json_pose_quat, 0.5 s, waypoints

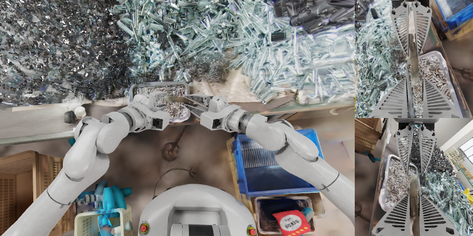R 649 61 89, 49 69 -53, 76 -5 64, 21. L 644 151 102, 57 -34 -74, -76 10 -64, 38. Camera 360 75 796, 30 3 -95, 3 -100 -2
{"right": {"position": [0.649, 0.061, 0.089], "rotation": [0.022, -0.539, -0.688, -0.485], "gripper": 0.021}, "left": {"position": [0.644, 0.151, 0.102], "rotation": [0.126, -0.579, 0.732, -0.335], "gripper": 0.038}}

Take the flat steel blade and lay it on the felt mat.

{"right": {"gripper": 0.020}, "left": {"position": [0.649, 0.138, 0.092], "rotation": [0.125, -0.595, 0.716, -0.345], "gripper": 0.040}}
